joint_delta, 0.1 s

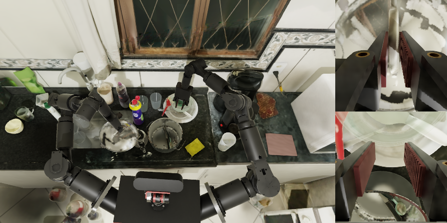R joints 21 81 -33 -34 141 80 58, 538 -88 295, -3 6 -100, -30 -95 -5, 34. L joints -6 53 -51 -114 -111 118 -69, 297 251 415, 6 -6 -100, -66 -75 0, 12. Camera -131 -18 1432, 48 1 -88, 5 -100 2

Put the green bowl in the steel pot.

R461459438579558489529501 L500500500500500500500488
